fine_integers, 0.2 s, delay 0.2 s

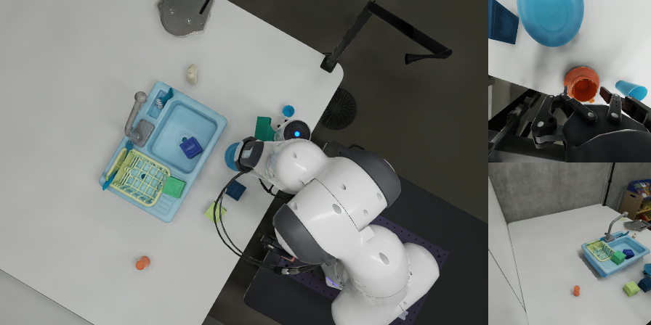R 324 -230 39, 0 0 -100, 34 -94 0, 80. Camera 391 -66 1319, 1 -4 -100, -88 -48 1
32358,-23017,3859,30948,5346,47,7999

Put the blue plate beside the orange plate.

33484,-22653,8040,32067,5081,-33,7201
